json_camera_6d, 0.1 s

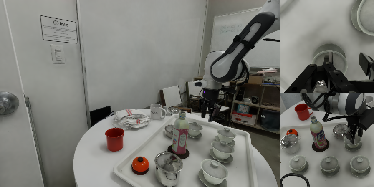R 358 132 732, -2 97 26, 26 25 -93, 46. Camera 435, 2 -97 -26
{"arm": {"position": [0.358, 0.132, 0.732], "rotation": [0.965, -0.051, 0.259, 0.263, 0.252, -0.931], "gripper": 0.046}}

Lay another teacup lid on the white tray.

{"arm": {"position": [0.403, 0.136, 0.702], "rotation": [0.999, 0.007, 0.044, 0.040, 0.259, -0.965], "gripper": 0.046}}
